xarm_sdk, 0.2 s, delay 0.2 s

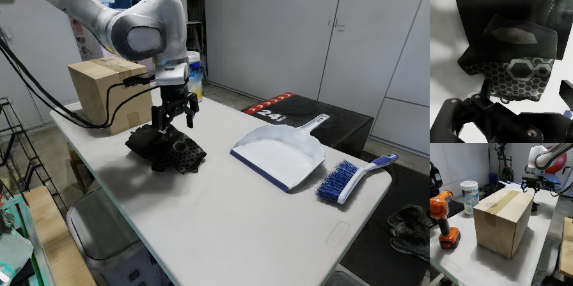R 488 -82 89, -2 0 -100, 99 11 -2, 88. Camera 165 -593 434, 57 62 -54, 73 -69 -3
arm.set_servo_cartesian([488.5, -82.2, 88.6, -179.1, 0.2, 96.5])
arm.set_gripper_position(850)

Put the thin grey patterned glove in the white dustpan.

arm.set_servo_cartesian([489.4, -81.6, 72.5, -179.6, 0.2, 95.2])
